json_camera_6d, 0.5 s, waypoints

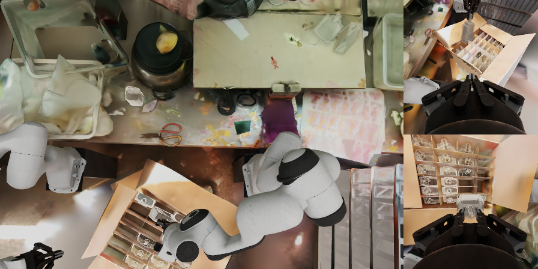R -139 366 1215, -29 3 96, -83 -50 -24, 26. L -531 442 1097, 51 3 86, 22 96 -16, 1. Camera 1456, 0 -17 -99
{"right": {"position": [-0.139, 0.366, 1.215], "rotation": [-0.473, 0.864, -0.172, -0.831, -0.502, -0.241], "gripper": 0.026}, "left": {"position": [-0.531, 0.442, 1.097], "rotation": [0.833, -0.273, -0.481, 0.222, 0.962, -0.162], "gripper": 0.001}}

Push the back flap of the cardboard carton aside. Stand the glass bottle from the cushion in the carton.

{"right": {"position": [-0.142, 0.362, 1.237], "rotation": [-0.482, 0.861, -0.163, -0.829, -0.508, -0.234], "gripper": 0.000}, "left": {"position": [-0.531, 0.442, 1.096], "rotation": [0.832, -0.274, -0.483, 0.222, 0.961, -0.162], "gripper": 0.000}}
